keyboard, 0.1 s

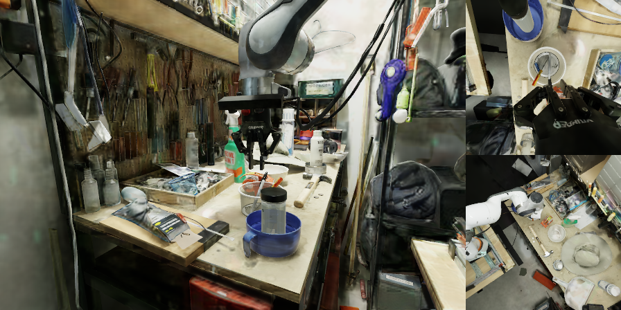R 60 143 594, 1 100 -3, -91 2 40, 28. Camera 260, 0 19 98, 100 2 0

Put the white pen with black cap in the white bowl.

> d1 f2 s1
